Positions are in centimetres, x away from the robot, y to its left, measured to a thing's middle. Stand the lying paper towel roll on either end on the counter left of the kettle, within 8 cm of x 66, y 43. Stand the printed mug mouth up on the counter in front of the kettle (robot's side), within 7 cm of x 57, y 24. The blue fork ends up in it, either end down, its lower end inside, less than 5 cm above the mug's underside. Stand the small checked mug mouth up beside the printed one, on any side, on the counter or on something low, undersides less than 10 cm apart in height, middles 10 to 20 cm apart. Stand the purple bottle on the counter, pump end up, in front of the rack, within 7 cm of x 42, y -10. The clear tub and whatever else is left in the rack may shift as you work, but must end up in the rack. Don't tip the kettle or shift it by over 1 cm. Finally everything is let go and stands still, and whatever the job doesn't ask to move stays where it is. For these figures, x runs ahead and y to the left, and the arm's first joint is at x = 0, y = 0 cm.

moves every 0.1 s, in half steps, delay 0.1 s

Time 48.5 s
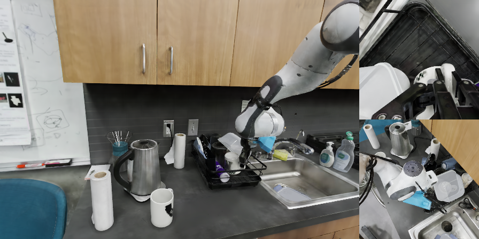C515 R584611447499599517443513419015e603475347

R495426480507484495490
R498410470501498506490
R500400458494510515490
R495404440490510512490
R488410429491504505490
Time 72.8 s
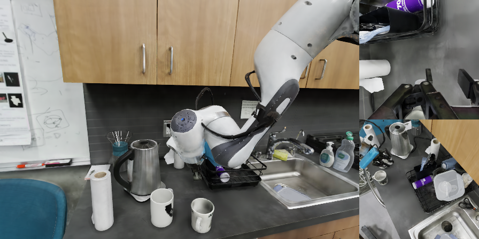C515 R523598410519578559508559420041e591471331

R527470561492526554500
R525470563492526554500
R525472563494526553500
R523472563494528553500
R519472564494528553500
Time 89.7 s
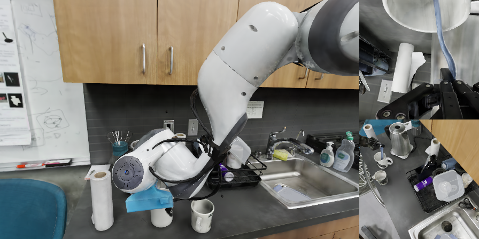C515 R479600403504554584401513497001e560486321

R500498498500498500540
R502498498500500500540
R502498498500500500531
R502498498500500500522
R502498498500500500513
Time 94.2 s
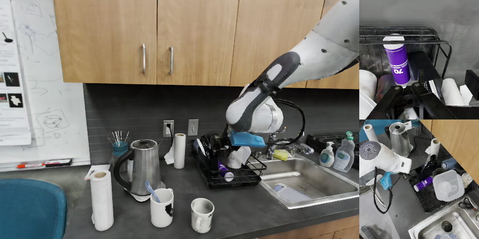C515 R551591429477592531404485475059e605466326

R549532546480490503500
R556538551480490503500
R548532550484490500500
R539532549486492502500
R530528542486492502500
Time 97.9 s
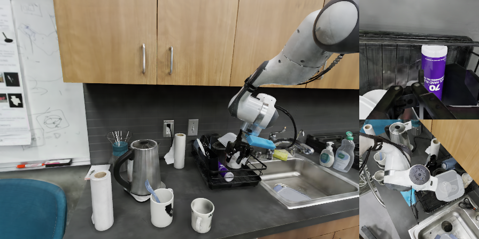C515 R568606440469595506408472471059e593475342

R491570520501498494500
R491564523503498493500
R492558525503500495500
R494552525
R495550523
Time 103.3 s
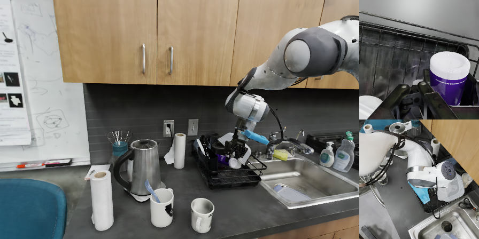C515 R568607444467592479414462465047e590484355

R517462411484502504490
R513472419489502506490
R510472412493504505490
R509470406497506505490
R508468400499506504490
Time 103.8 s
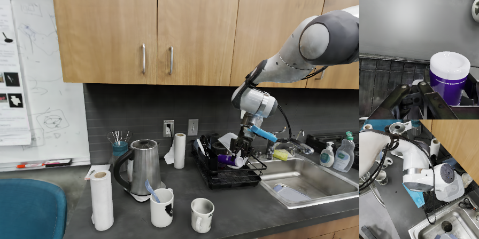C515 R571601433466590472415458470047e595478349

R507464396503506504490
R507462394505508503490
R505464396505508503490
R505464394505508503490
R505464394505508503490
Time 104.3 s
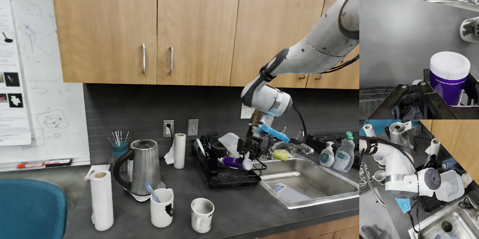C515 R574595417465589471414457474047e605470336

R506464400507508503490
R508470398509502505490
R509476396513496504490
R508482404513494504490
R513502421519480503490
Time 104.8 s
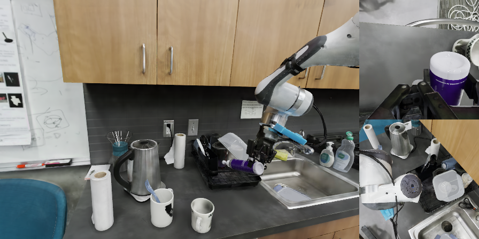C515 R577590399464589472413457474047e618465320

R516520439525468503490
R518540459529458502490
R520554469531452502490
R520564481530450500490
R516568488530448500490
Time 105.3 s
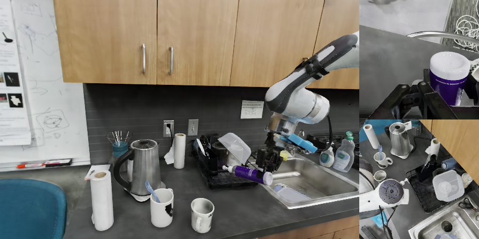C515 R581594389469592476421461453047e626464311

R511568494530446500490
R510570501530446498490
R507572509528446496490
R506572515528446496490
R506572525528446496490
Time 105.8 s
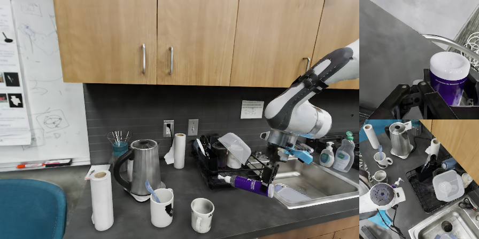C515 R583605388476596484440472425047e623464314

R503570532528446496490
R497568539528446496490
R494568545528446496490
R495568547528448496490
R497566551525450494490
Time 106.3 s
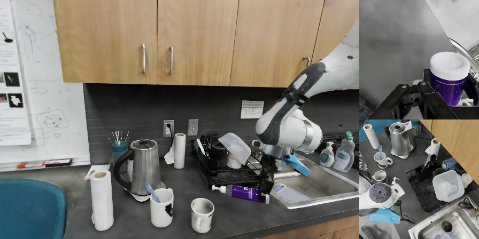C515 R582615393481598492467486407047e614465323

R502552544521462493490
R505550538515472494490
R504546528511480494490
R503542524510484497490
R505538521510488497490
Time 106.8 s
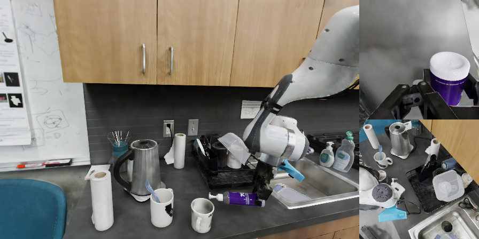C515 R581623397483598497486495401047e602468331

R507534519510490497490
R511532519508492497490
R512530516508492497490
R512530516508492497490
R512526516508494497490
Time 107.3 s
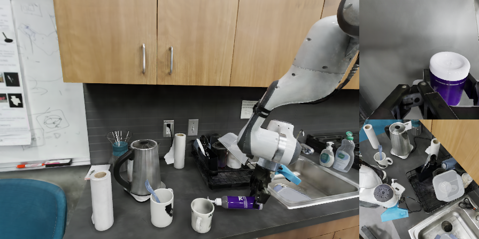C515 R580628399483599499491497400047e596471335

R512520514508496497490
R514516512506498497490
R514512510506498497490
R513510508506498497490
R511508508
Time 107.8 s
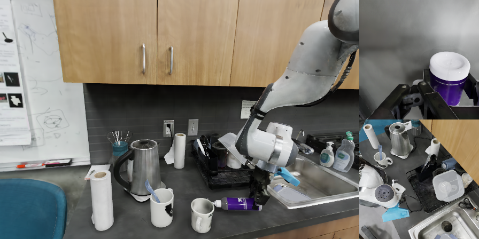C515 R580630399484599500492498400047e593472337

R511508506
R509506505
R505504503
hold
hold
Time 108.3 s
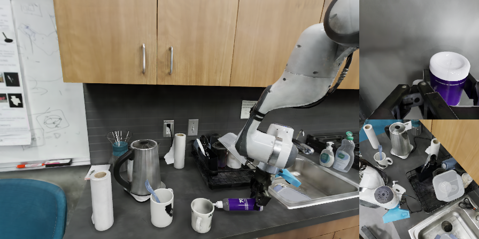C515 R582631400485599501493500400047e593473338

hold
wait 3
R500506498501500504490
R500516498499500508490
R502524500499500510490
R506528501500500512490
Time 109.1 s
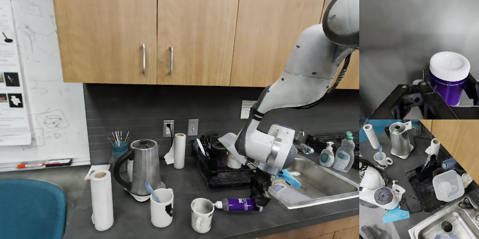C515 R581632400482598502493501400047e592473339

R504532501500498512490
R500532502498498514490
R496524503497498510521
R494516503497498508521
R494508501497498505521
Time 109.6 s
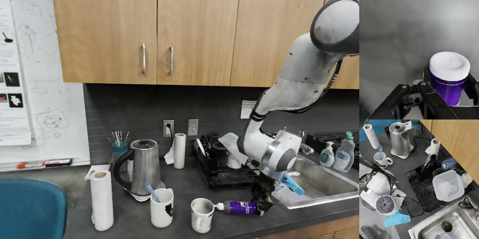C515 R583636400477597503493502400050e591476344

R493506497497498505514
R495506493496498503505
R497508492
R499508494
R499506496
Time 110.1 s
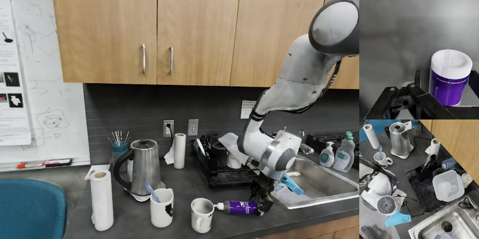C515 R582636401475597503493501400068e591476345

R500504498
hold
hold
hold
R490490501500500484500
R480484501497500468500
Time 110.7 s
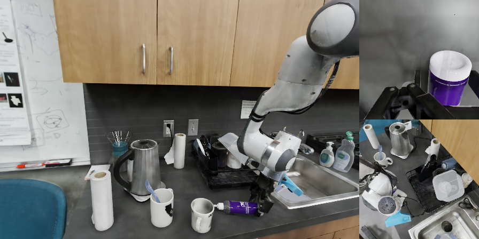C515 R582637400475597502494500400068e590477345

R474480500498502456500
R471482498500502460500
R469482494504504457500
R475486494503504451500
R477490497502504445500
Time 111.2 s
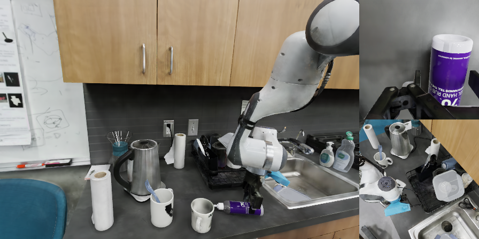C515 R577635401497600498495498400068e583477339

R473494496502504443500
R471496506504504441500
R474500514504504441500
R479502519504504443500
R483502523505502451500
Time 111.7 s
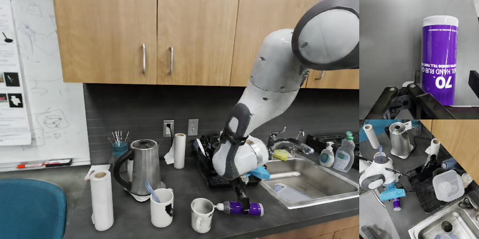C515 R571634398528596495494496400068e568482329

R489502524506502459500
R491502522507502463500
R491500520507502467500
R488498516507502467500
R486498512506500471500
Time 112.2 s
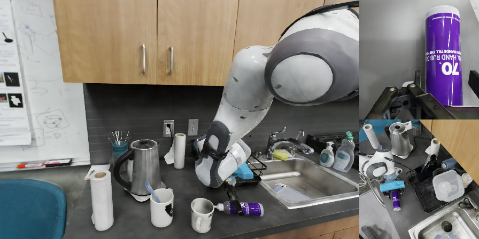C515 R568636400548587494493497400068e555492324

R487496510507500479500
R489494510508500487500
R493492507507502491500
R495488505507502493500
R494488503507502495500
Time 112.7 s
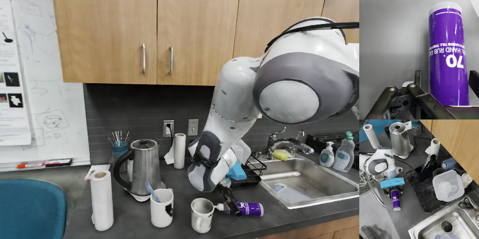C515 R567637401556583494494497400068e550498323

R494486503507502495500
R494488501506502497500
R496490501
R498492500
R502494500
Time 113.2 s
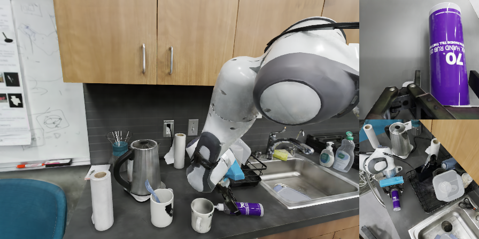C515 R566636401557582496493500400068e550498322

R502496500
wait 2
R499500496
R499500496
R499500496
R499500496
R499500496
R501500496
hold
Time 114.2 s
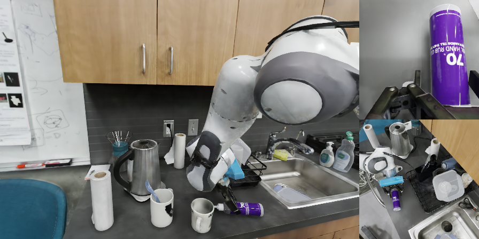C515 R566635401557582497493501400068e550497322

hold
hold
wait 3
R503504495500498500500
R509508491500496498500
R509508491500496498493
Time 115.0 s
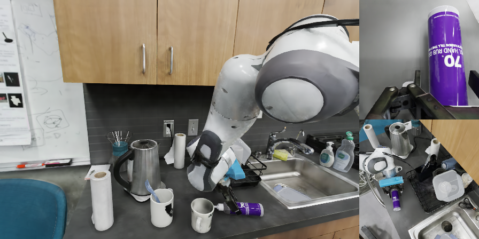C515 R567635401558582496493500400068e550497322

R505506493500498500493
R500504500502498502495
R498504502
R497504505
R499504504
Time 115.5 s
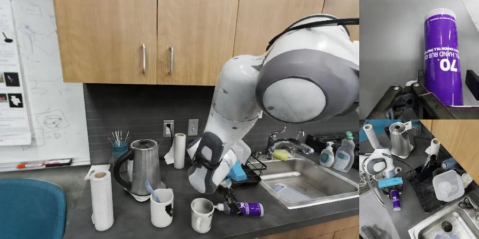C515 R568636399558581496493500400060e550497322

R498502502
hold
hold
hold
R500500500500500500460
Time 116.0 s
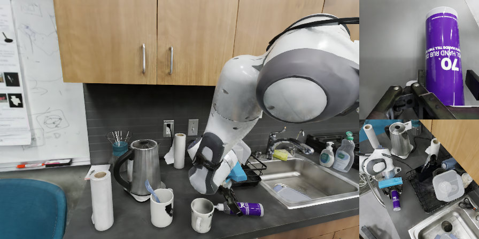C515 R568636400558582497494501400060e550497321

R500500502500500500460
R500500502500500500460
R500500500500500498460
R500500500500500498460
R500500500500500498460
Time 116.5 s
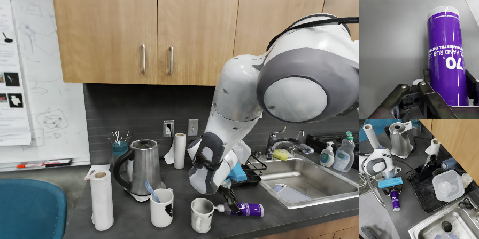C515 R568636400558582497494501400047e551496321

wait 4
R500468500
R500434500
R502406502499502508490
R500390500499502518490
R505410493497502535490
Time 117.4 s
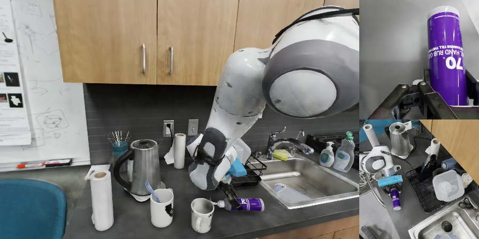C515 R568629402559581500496502400047e554493320

R510434486493502548490
R512460486492498558490
R512472488493496562490
R509476491495494565490
R505476493495494565490
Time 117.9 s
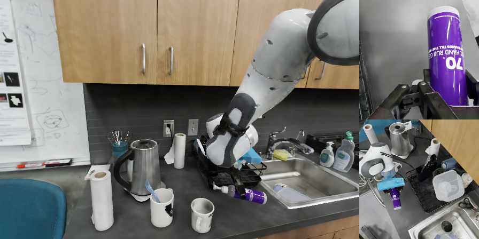C515 R570620403537593499495501400047e572477322

R501474496496494567490
R500472498498494569490
R496470501498496569490
R496468503500496569490
R495468507501496566490
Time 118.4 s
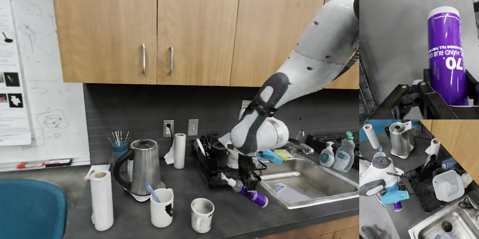C515 R573617402502600497498497400047e595468327

R495468511503494564490
R500468514505494562490
R502470516507494562490
R507470517505496562490
R507468521505496562490
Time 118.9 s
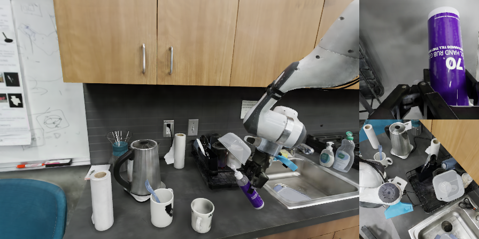C515 R573613402465593494502495400047e607467328

R508464529507496560490
R512466539508498557490
R516470542510498555490
R520476542510498553490
R520498540509498537490
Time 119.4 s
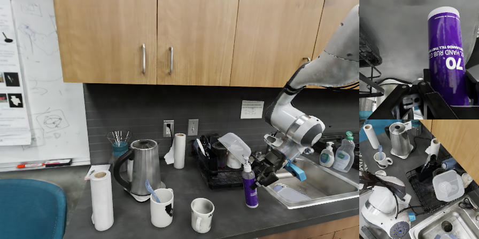C515 R573607401431572492506495400047e606468332

R518516538509500523490
R509528535510500513490
R503530532509500509490
R505528532509500509490
R507526531507500509490
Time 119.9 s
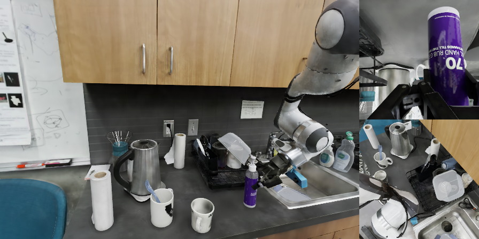C515 R575608402421561492507496400047e596473341

R509522533509502509490
R511516533509502507490e487524538
R509508533509504507490e494516527
R507502531509504505490
R505498532511504505490
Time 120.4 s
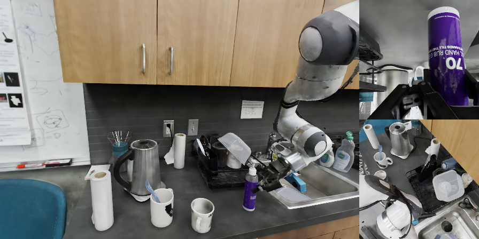C515 R575612402420559490509496400047e592477346

R504496530511504505490
R504498528511504505490
R505498523507504503490
R504500516
R503502508
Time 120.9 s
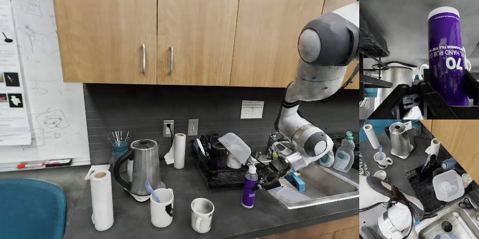C515 R576611406418558494507499400047e593477347

hold
hold
hold
hold
hold
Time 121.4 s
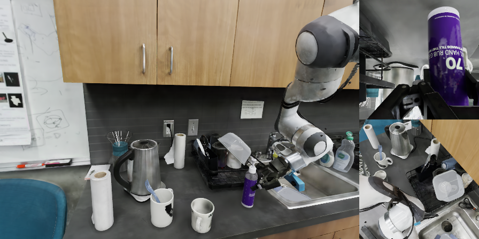C515 R576612406418558494507500400047e592478348

hold
R498506500
R498516500
R500524500
R502530500
R504534499
R504536501
R502526502500498498528e497516523
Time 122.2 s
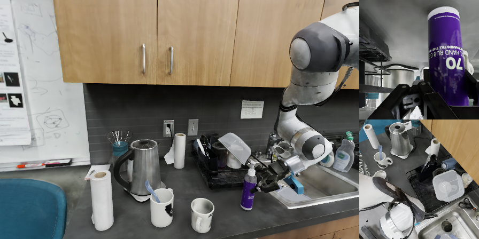C515 R576615406418557495506500400047e590480351

R502518502500498498528e502510514
R503508504500500500528
R505502503500500500521
R506504499500500498511
R504506497
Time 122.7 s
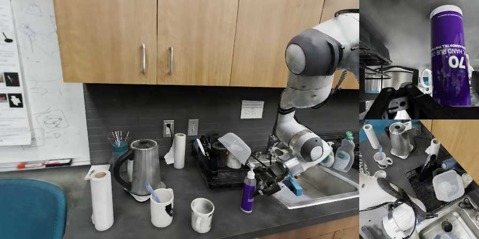C515 R576617407418557494506500400074e590482353

R503506495
R503506495
R503506495
R505504495
R504504497
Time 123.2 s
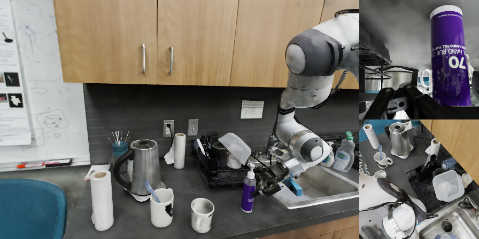C515 R575617407418557494506499400074e590482353

R503504495
R501502496
R530480498
R559460500
R581434502
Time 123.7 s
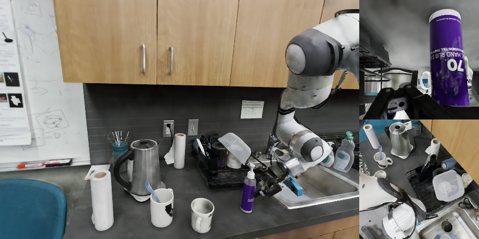C515 R578618406419559494507499400074e591482353

R590410507
R579386505499504508500e600436435
R569372500499504508500e615428413
R538394499499504508500
R514424502499504508500
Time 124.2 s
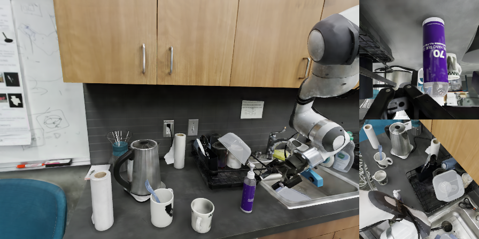C515 R595606406420560493508499400074e601476348

R496456499499504506500
R491482493
R493494491
R493496491
R493494495
